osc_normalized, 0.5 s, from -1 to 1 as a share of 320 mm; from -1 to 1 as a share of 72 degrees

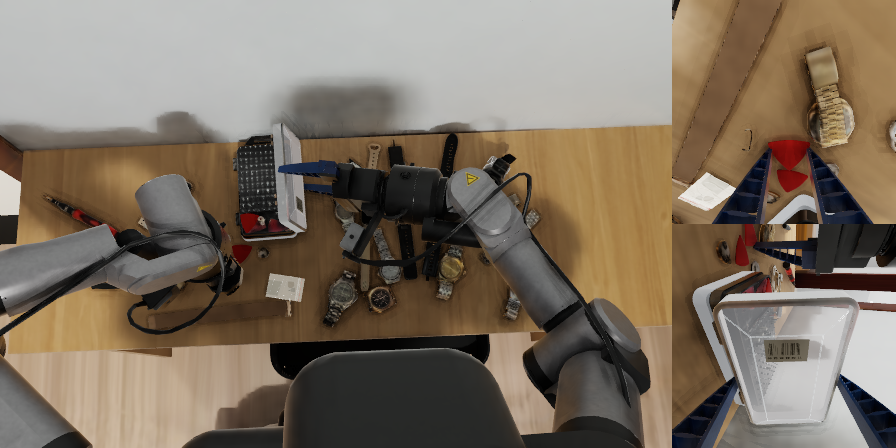R 444 56 82, 24 94 -25, -1 26 97, 93. L 321 186 13, -1 -1 -100, 79 61 -2, 32. Camera 132 8 1050, 23 -1 -97, -5 -100 0

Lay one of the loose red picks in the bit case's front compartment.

[0.000, 0.000, 0.000, 0.000, 0.000, 0.000, -0.64, -0.001, 0.002, 0.095, 0.000, 0.000, 0.000, 0.41]
